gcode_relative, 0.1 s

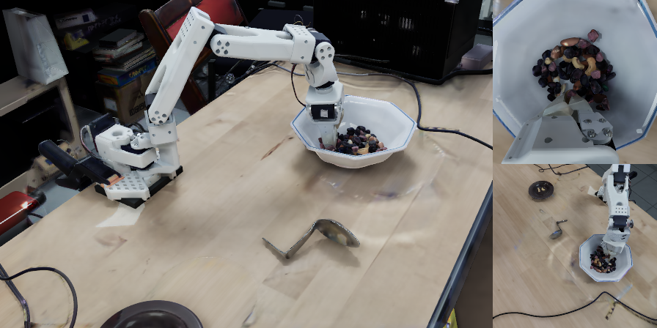R 186 194 17, 9 10 -99, 30 -95 -7, 11. Camera 464 -387 430, -49 66 -57, 83 56 -7

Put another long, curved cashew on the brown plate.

G91 G1 X-1.0 Y-1.2 Z7.3 A-1.2 B1.1 C-0.1 S5.6
